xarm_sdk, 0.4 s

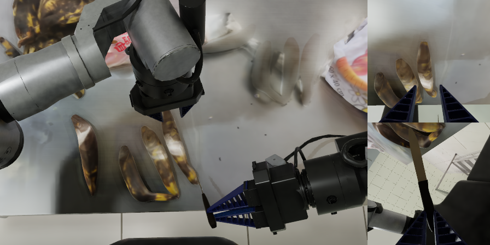R 185 -125 150, -13 89 -43, -78 -36 -51, 13. L 371 -63 94, -9 -15 -99, 21 -97 12, 36. Camera 154 9 856, 25 -12 -96, -3 -99 11
right.set_servo_cartesian([185.2, -124.9, 149.5, -130.2, 47.7, -23.6])
right.set_gripper_position(103)
left.set_servo_cartesian([371.5, -63.3, 93.6, 172.8, 6.8, 11.2])
left.set_gripper_position(300)

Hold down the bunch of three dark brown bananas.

right.set_servo_cartesian([182.7, -124.4, 165.0, -129.8, 47.8, -23.0])
right.set_gripper_position(0)
left.set_servo_cartesian([372.8, -64.2, 119.2, 172.5, 6.6, 11.3])
left.set_gripper_position(305)
